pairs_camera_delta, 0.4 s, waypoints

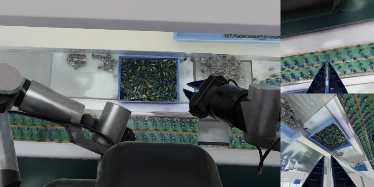R 131 -16 960, -41 -22 89, -61 79 -8, 14. L -76 130 1092, -1 19 98, -98 -20 3, 4. Camera 1125, 0 -19 -98

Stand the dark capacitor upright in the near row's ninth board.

R: position x=+0 y=+0 z=+0 grip=-1 | L: position x=+1 y=+1 z=+4 rotation rx=+0.0 ry=-0.6 rz=-3.6 grip=-4
